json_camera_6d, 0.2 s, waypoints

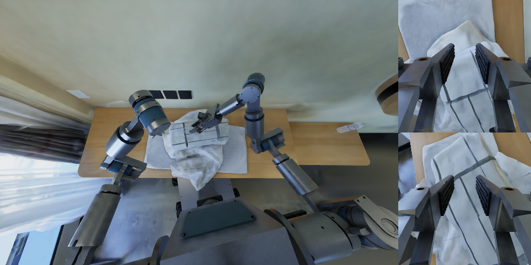R -35 -22 641, -55 28 79, 26 -84 48, 32. L -198 -18 643, -14 18 97, 21 -95 21, 31. Camera 874, 0 -29 -96
{"right": {"position": [-0.035, -0.022, 0.641], "rotation": [-0.794, -0.466, -0.391, 0.257, -0.839, 0.479], "gripper": 0.032}, "left": {"position": [-0.198, -0.018, 0.643], "rotation": [-0.966, -0.239, -0.096, 0.214, -0.954, 0.212], "gripper": 0.031}}

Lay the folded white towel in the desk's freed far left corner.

{"right": {"position": [-0.025, -0.022, 0.642], "rotation": [-0.800, -0.458, -0.386, 0.251, -0.842, 0.478], "gripper": 0.032}, "left": {"position": [-0.189, -0.017, 0.645], "rotation": [-0.967, -0.238, -0.095, 0.213, -0.953, 0.213], "gripper": 0.031}}
